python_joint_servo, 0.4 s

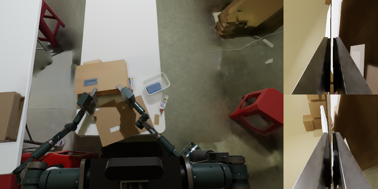R joints -86 106 51 -70 146 -5 -62, 538 115 92, 76 62 -20, -19 -8 -98, 2. L joints -79 -56 129 -99 108 21 -51, 528 275 81, 90 -41 -14, -19 -8 -98, 2. Camera 61 -16 1291, 33 -2 -94, -3 -100 1
right.servo_j([-1.501, 1.845, 0.895, -1.221, 2.540, -0.092, -1.075])
right.gripper.move(0.002)
left.servo_j([-1.376, -0.970, 2.257, -1.725, 1.892, 0.366, -0.889])
left.gripper.move(0.002)

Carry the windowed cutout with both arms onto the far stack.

right.servo_j([-1.489, 1.836, 0.876, -1.223, 2.554, -0.115, -1.064])
right.gripper.move(0.022)
left.servo_j([-1.374, -0.973, 2.256, -1.727, 1.879, 0.357, -0.883])
left.gripper.move(0.000)
